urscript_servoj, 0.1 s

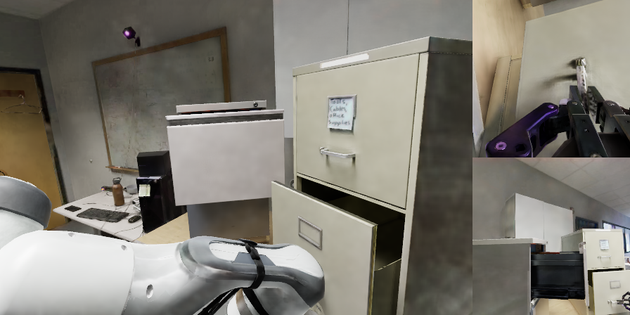R joints 35 -45 -98 -136 52 136 -24, 402 -373 221, 92 33 -20, 27 -18 95, 12. Camera -173 -577 675, 81 55 -21, 55 -83 -6
servoj([0.6049, -0.7924, -1.7059, -2.3784, 0.9112, 2.3727, -0.4266])
rq_move(219)

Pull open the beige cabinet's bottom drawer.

servoj([0.3520, -0.7237, -1.5953, -2.5156, 0.8648, 2.2688, -0.4145])
rq_move(254)
